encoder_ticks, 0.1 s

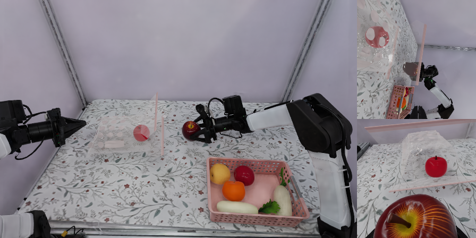R joints 27 124 77 13 -57 -26, 392 -36 123, 1 95 -30, 100 -3 -5, 72. L joints 19 64 40 -12 65 -58, 303 341 239, 61 -75 -25, 18 -18 97, 0. Camera -181 6 668, 76 2 -64, 2 -100 -1
2359,3459,2926,2196,1395,1752,72,2263,2782,2502,1912,2783,1383,0

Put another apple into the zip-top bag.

2386,3569,3027,2411,1334,1904,66,2263,2782,2502,1912,2783,1383,0
